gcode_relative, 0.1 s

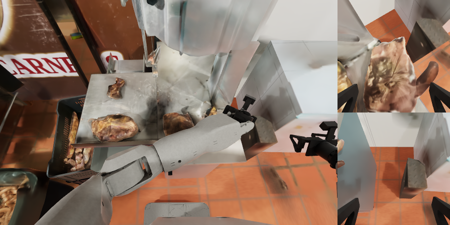R 413 -500 233, 76 3 -65, 4 -100 0, 89. L 528 -264 192, 50 -33 -80, -53 -85 1, 88. Base. Head 0 61. Camera 160 59 890, 49 0 -87, 0 -100 0

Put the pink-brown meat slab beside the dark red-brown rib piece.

T1 G91 G1 X0.0 Y0.0 Z0.0 A0.0 B0.0 C0.0 S88.9
T2 G91 G1 X3.7 Y-0.7 Z-5.5 A0.0 B0.5 C-0.4 S89.9
